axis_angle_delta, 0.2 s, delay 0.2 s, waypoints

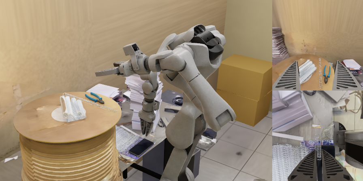R 325 -62 68, 10 0 -100, -99 3 -10, 14. L 272 337 638, 95 1 -33, 2 -100 2, 119. Camera -740 1489 1255, 53 -73 -43, -81 -59 0

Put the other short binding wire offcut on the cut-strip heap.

right position: 3.9 11.6 0.0; rotation: 0.48 0.54 0.69 0.7; gripper: 1.0
